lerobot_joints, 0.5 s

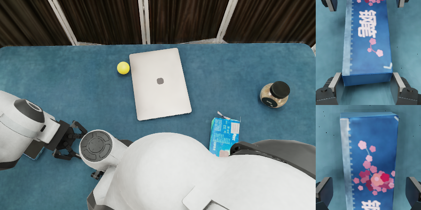R joints 37 19 15 -145 -14 171 131, 271 151 39, 4 13 -99, -93 36 1, 74. L joints 14 15 1 -152 -47 134 127, 308 247 25, -18 -59 -78, -93 37 -7, 49. Camera 160 -38 866, 37 4 -93, 9 -100 -1
{"right_j1.pos": 37.2, "right_j2.pos": 19.0, "right_j3.pos": 14.8, "right_j4.pos": -145.2, "right_j5.pos": -14.0, "right_j6.pos": 170.8, "right_j7.pos": 131.0, "right_grip.pos": 87, "left_j1.pos": 14.5, "left_j2.pos": 14.9, "left_j3.pos": 1.2, "left_j4.pos": -152.4, "left_j5.pos": -46.9, "left_j6.pos": 133.7, "left_j7.pos": 127.1, "left_grip.pos": 58}

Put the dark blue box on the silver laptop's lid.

{"right_j1.pos": 38.6, "right_j2.pos": 21.0, "right_j3.pos": 13.1, "right_j4.pos": -144.5, "right_j5.pos": -15.2, "right_j6.pos": 172.2, "right_j7.pos": 131.8, "right_grip.pos": 24, "left_j1.pos": 14.6, "left_j2.pos": 14.8, "left_j3.pos": 1.2, "left_j4.pos": -152.6, "left_j5.pos": -47.4, "left_j6.pos": 133.9, "left_j7.pos": 127.1, "left_grip.pos": 87}
